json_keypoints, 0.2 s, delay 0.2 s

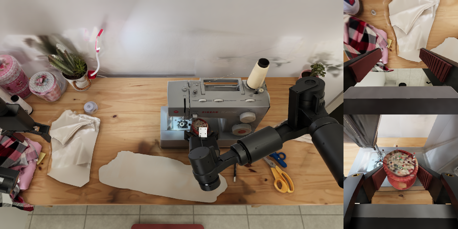R 453 -138 125, 75 -3 -66, -2 -100 2, 60. L 369 463 191, -2 0 -100, 1 -100 0, 86. Camera 24 -28 1050, 47 0 -88, 1 -100 0
{"right": {"points": [362.7, -135.0, 204.4, 453.3, -98.5, 124.0, 452.1, -178.2, 126.0]}, "left": {"points": [371.3, 463.0, 311.0, 369.3, 410.3, 191.0, 368.8, 515.9, 191.1]}}

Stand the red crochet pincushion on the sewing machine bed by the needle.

{"right": {"points": [366.0, -132.9, 200.5, 458.5, -97.3, 123.2, 457.3, -172.1, 123.5]}, "left": {"points": [371.3, 463.1, 310.9, 369.3, 410.3, 190.9, 368.7, 515.9, 190.9]}}
